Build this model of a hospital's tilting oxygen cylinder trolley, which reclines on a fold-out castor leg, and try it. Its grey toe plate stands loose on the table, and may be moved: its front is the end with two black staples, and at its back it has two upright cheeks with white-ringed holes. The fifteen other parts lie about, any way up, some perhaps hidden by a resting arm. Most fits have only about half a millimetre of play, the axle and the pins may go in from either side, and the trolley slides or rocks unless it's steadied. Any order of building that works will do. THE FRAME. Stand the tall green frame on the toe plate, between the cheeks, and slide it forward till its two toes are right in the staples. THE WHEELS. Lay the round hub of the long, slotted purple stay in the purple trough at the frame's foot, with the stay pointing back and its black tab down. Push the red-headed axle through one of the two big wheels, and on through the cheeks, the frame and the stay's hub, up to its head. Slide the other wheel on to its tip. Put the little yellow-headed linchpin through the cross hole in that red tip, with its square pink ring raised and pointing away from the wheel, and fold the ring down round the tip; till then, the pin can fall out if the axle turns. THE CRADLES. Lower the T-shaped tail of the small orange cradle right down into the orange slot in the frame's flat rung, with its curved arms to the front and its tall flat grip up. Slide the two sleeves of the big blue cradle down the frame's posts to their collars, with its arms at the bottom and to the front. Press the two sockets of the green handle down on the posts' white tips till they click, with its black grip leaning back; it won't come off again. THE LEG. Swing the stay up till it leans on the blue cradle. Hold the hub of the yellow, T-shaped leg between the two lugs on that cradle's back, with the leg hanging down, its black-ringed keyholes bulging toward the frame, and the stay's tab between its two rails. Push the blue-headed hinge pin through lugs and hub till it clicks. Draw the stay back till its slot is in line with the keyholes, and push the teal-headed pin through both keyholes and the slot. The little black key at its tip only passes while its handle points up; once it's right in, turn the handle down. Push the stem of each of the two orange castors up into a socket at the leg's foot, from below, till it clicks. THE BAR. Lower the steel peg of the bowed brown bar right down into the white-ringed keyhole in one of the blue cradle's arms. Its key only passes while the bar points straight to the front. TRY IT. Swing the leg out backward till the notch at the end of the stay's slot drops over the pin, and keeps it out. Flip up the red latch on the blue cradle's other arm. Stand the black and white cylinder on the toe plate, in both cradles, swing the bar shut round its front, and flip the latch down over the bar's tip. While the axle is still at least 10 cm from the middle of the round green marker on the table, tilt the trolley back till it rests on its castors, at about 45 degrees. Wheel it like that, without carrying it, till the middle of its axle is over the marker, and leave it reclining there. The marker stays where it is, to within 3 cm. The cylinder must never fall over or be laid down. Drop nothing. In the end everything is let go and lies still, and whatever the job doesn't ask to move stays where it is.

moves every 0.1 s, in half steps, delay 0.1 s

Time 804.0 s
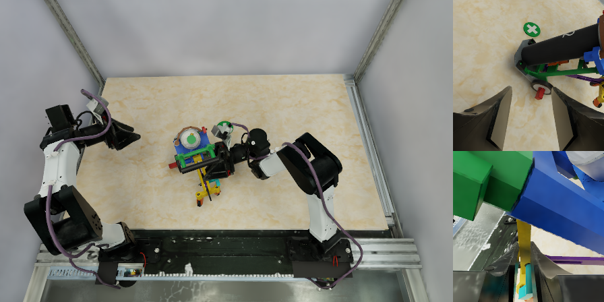C561 R471702341407494463464542583012 L419682375578528557563470429050

R504512487521502508490
R503510492517504507490
R501508494515504507490
R503508494515504507490
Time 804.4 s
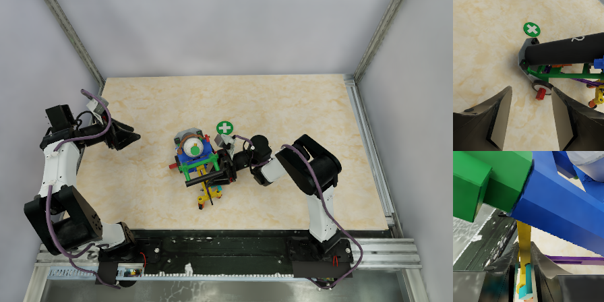C561 R472705338408495462462534586012 L419682375578528557563470429050

R500504498513504506490
R498504502511504506490
R498504502513504506490
R498506502513504506490
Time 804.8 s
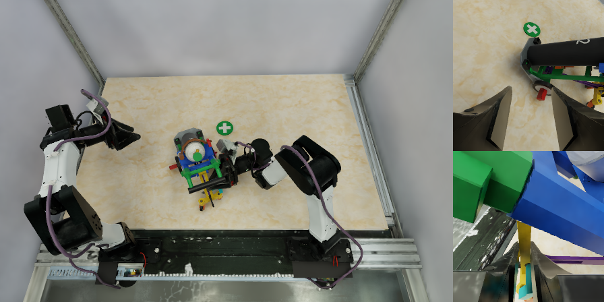C561 R473707336408495461462528588012 L419682375578528557563470429050

R498508500513504506490
R498508502511504506490
R498508502510504504490
R497508504508504503490
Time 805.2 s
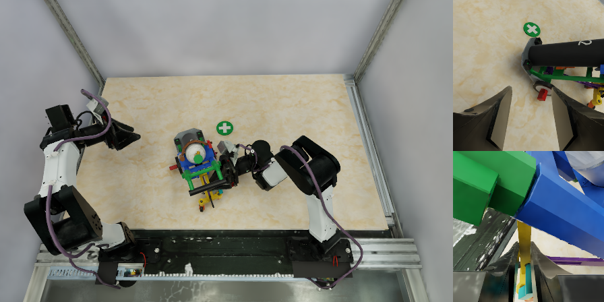C561 R473707336408495461461524589012 L419682375578528557563470429050

R497508506506504503490
R497508506506504503490
R497508506506504501490
R497508506506504501490
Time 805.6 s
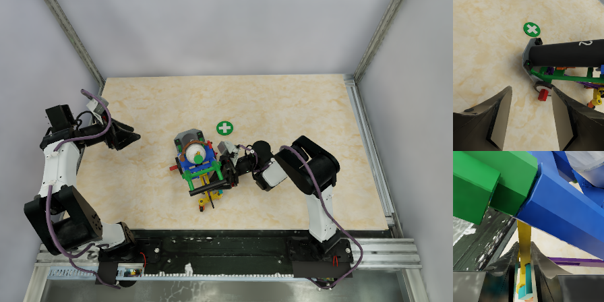C561 R473707336408494461461523589012 L419682375578528557563470429050

R497508506506504501490
R497508506506504501490
R497508506506504501490
R497508506506504501490
R497508506506504501490
R497508506506504501490
R494510501504506501490
R488514496504508503490
R483512495504512503490
R479512494504516501490
R469512493502522500490
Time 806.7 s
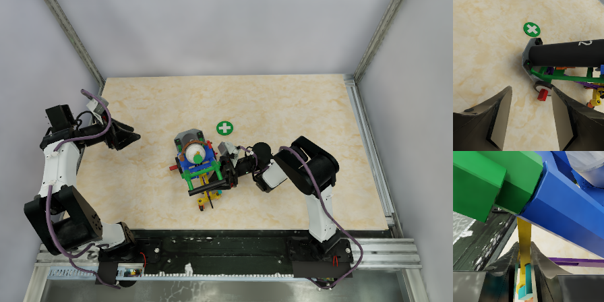C561 R472707335407493464464522591012 L419682375578528557563470429050

R463512492500530498490
R454512494500536498490
R454512498500540498490
R452510506501542496490
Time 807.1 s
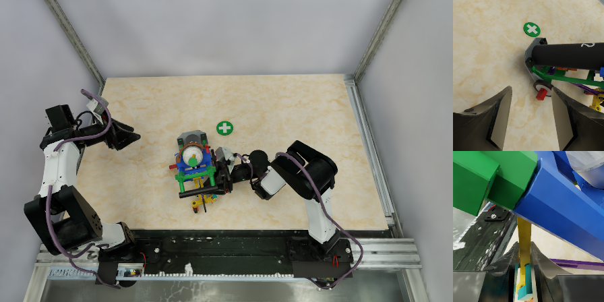C561 R467707333404492475473521594012 L419682375578528557563470429050

R452510510501542496490
R451510512501542496490
R453510514501542494490
R455510517501542494490
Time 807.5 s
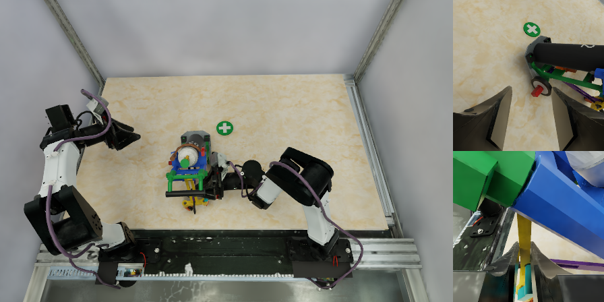C561 R461707332401491492490522597012 L419682375578528557563470429050

R454510521501542494490
R455510525501544494490
R457512529501544492490
R455512537501546492490
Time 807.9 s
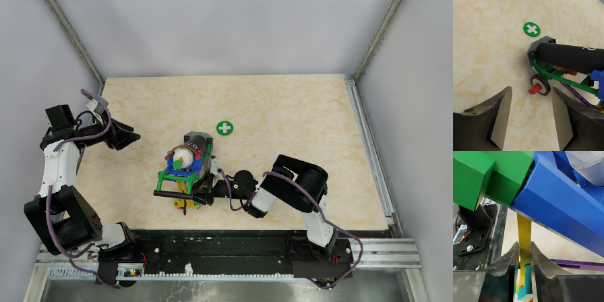C561 R454707331401491508505523597012 L419682375578528557563470429050

R454512543501546492490
R455510549501548494490
R457510552501548494490
R462510557501548492490
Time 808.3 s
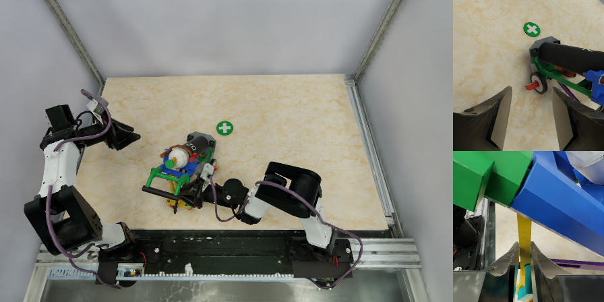C561 R447707332403491525522524595012 L419682375578528557563470429050

R467510563501548492490
R487512579501542492490
R503512592501538492490
R523510595501528492490
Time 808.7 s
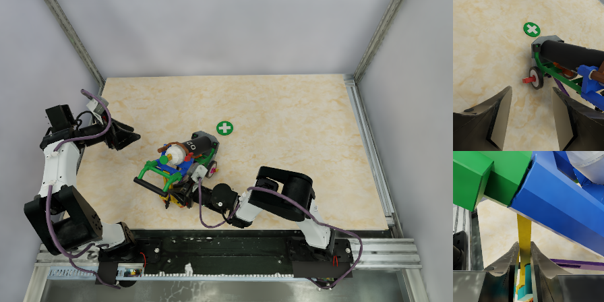C561 R442707337409491541538524589012 L419682375578528557563470429050

R531510594503520492490
R540510598503516492490
R546510601501516492490
R547510597501514494490
